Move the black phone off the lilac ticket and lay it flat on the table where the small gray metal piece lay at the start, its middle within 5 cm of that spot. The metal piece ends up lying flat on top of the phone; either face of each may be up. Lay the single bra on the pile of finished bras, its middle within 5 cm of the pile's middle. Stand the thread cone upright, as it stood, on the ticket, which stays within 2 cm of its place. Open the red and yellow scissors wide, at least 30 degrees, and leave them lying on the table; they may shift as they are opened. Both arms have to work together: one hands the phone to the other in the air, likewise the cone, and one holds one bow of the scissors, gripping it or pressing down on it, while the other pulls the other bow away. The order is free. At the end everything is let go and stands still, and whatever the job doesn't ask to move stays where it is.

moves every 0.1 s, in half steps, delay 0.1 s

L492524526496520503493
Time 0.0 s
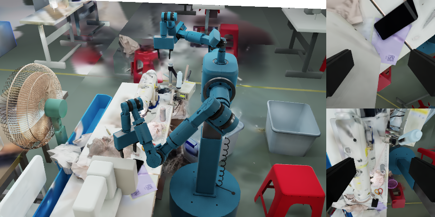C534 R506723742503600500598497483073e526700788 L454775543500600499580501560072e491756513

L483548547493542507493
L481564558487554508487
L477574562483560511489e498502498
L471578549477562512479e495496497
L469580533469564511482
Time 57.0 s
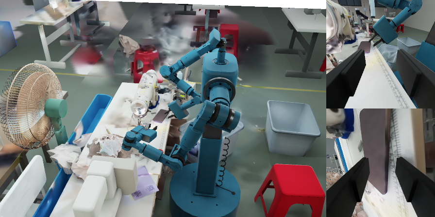C534 R511818697434567534562574475035e513743723 L487790623548520585587499451040e520787537

R480446501524480486500
R459440508541464476500e469424509
R444450517556450469508e468410517
R441468521563440462508
R442496531561434460508
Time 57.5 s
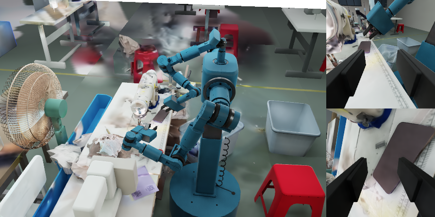C534 R500808701438569537578548540045e507725726 L487790623548520585587499451040e520787537

R443520539557430461506e487432534
R437536548549432464500e492454556
R434554557541438465500
R446538545529458477500
R460522530519474489500e501490534
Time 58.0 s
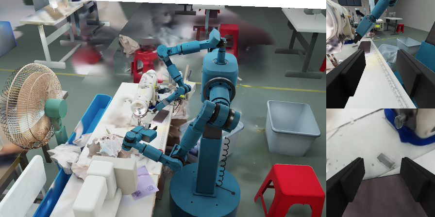C534 R485818712440574531548502588048e505711733 L487790623548520585587499451040e520787537

R480510515509488495500e502504526
R497502507
hold
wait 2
R502514498
R503526495
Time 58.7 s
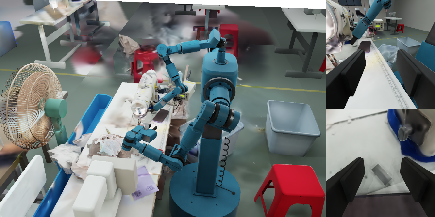C534 R483820713441574531546500589048e505711737 L487790623548520585587499451040e520787537

R503526495
R504522497e506534515
R502512500e505524517
R502504502
hold
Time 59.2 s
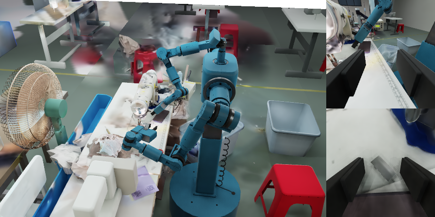C534 R484825712441575530546500589048e506717737 L487790623548520585587499451040e520787537

hold
R500502500
R500504500
R500504498
R498504500
R500504500e504512512
R500504500e504514514
R500506500
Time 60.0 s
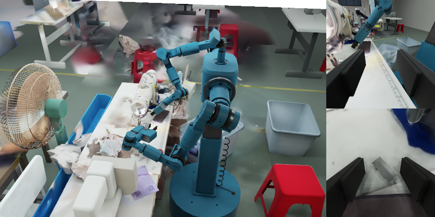C534 R484825712441574531546500589048e506718738 L487790623548520585587499451040e520787537

R500500500
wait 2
R502498500
R502496502
hold
R500502500
hold
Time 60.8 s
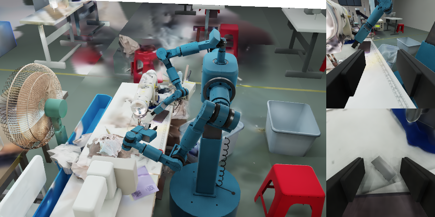C534 R484825712441575531546500589048e506719739 L487790623548520585587499451040e520787537

R500502500500500500460
R500500500500500500460
R500500500500500500464
R500502500500500500480
R500502500500500500484
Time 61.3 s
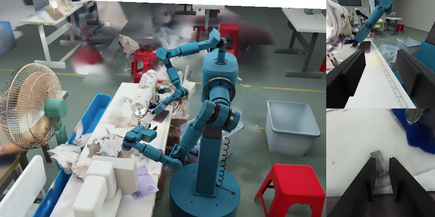C534 R484825712441574531546500589017e506719739 L487790623548520585587499451040e520787537

R500500500500500500484
R500500500500500500484
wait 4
R500498500500500500518
R500498500500500500518
R488498500500482502511
R478498501501466504500
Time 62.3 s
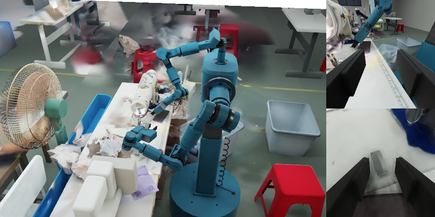C534 R483825711439574526540501592034e506718740 L487790623548520585587499451040e520787537

R481500507501474504500
R489504506500482502500
R494502503500492500466
R500500500500500500500
R500500500500500500513
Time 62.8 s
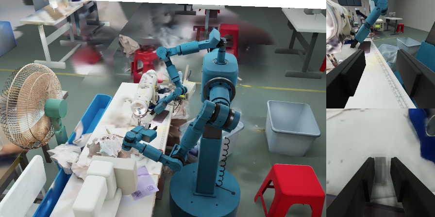C534 R481825711435574518527501596018e506716743 L487790623548520585587499451040e520787537

R497504509502502500519
R500498502500500500512
hold
hold
hold
R500498500500500500466
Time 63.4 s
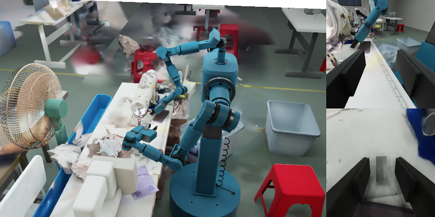C534 R481825711435574518527501596034e506716743 L487790623548520585587499451040e520787537

R500500500500500500466
R500500502500500500479
R500500500500500500485
R500500500500500500485
R500500500500500500485
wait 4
R504488497
R510476497
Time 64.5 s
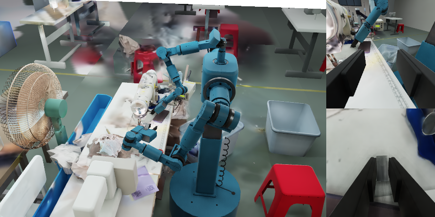C534 R482824711435574518527501596016e506715742 L487790623548520585587499451040e520787537

R523478488
R535484480e495496466
R546492473e496510458
R554496467
R554502469
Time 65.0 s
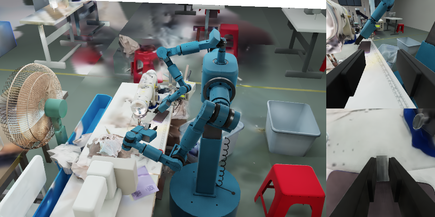C534 R491820707435573518527501596016e505716737 L487790623548520585587499451040e520787537

R550504470
R535508478
R524510486
R511508494
R504508497
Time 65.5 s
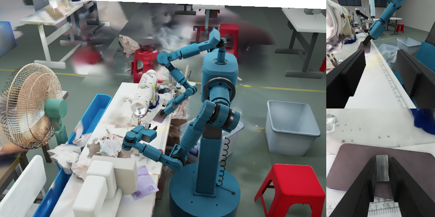C534 R500821702435574517527501596016e506723731 L487790623548520585587499451040e520787537

Re503512508
Re503510508
hold
hold
hold
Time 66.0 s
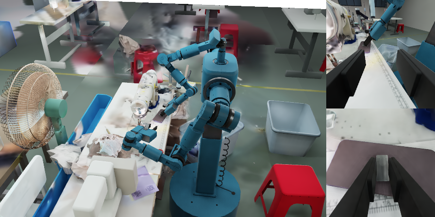C534 R500822702435574517527501596016e506724731 L487790623548520585587499451040e520787537

R500500500500500500525
R500500500500500500525
R500500500500500500518
hold
hold
hold
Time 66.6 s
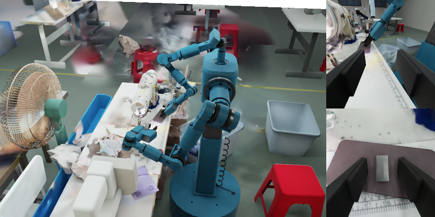C534 R500822702435574517527501596040e506722732 L487790623548520585587499451040e520787537

hold
R504488497500500498500
R508476497499502496500
R517484491492506477500
R528496484486508460500
R528496484483512454500
R534500483480516446500e511436583
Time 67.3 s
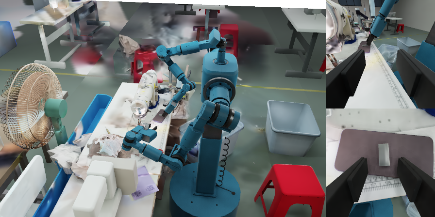C534 R508820698459590513532501595040e506713740 L487790623548520585587499451040e520787537

R530500483480516446505e516450576
R528504482480514448505
R515512490487510470500
R502522498494506487500
R502522500499502494500
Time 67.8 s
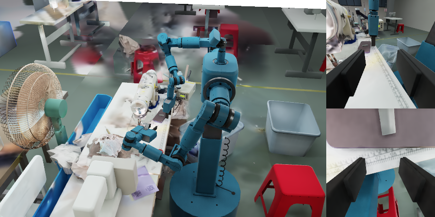C534 R514824694496600502542500591044e508704754 L487790623548520585587499451040e520787537

R498518500
R487510506
R477502512
R470500517
R463500522
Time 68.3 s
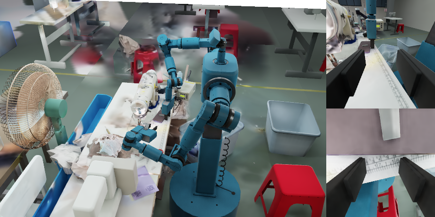C534 R509826696497600502542500591044e509705756 L487790623548520585587499451040e520787537

R459498524
R461498524
R470500517
R479500511
R491500505
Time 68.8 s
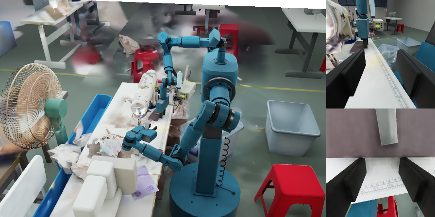C534 R501826701497600502542500591044e510703758 L487790623548520585587499451040e520787537

hold
hold
hold
R504484497
R511470494
R519460491
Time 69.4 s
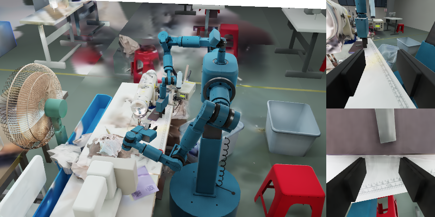C534 R503822701497600502542500591044e510699759 L487790623548520585587499451040e520787537

R526450488
R530446485
R532446483
R524460486
R515472492
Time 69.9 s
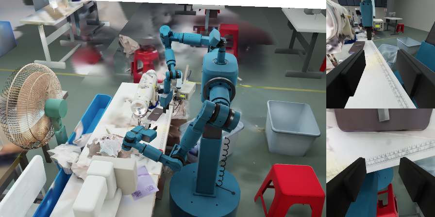C534 R510809697497600502542500591044e511692758 L487790623548520585587499451040e520787537

R508488497
hold
hold
hold
hold
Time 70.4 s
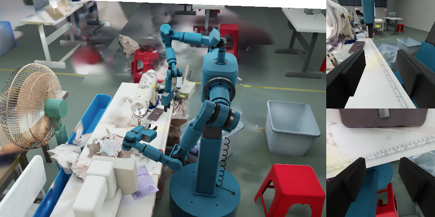C534 R511808697497600502542500591044e511690758 L487790623548520585587499451040e520787537

hold
hold
hold
hold
hold
